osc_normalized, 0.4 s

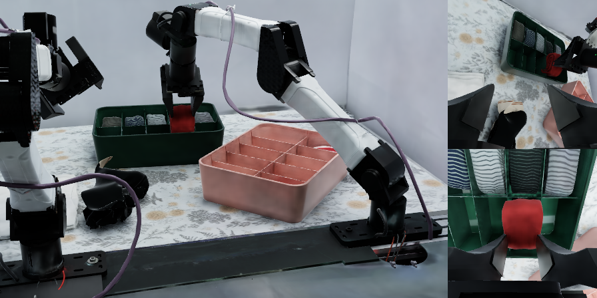R 455 -1 114, 47 -2 -88, -7 -100 -1, 43. L 324 234 208, 91 -21 -36, 1 -85 53, 89. Camera -862 207 539, 91 -21 -36, -23 -97 0

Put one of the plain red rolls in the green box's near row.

[-0.004, 0.001, -0.002, 0.000, 0.000, 0.000, -0.27, 0.000, 0.000, 0.000, 0.000, 0.000, 0.000, -1.00]
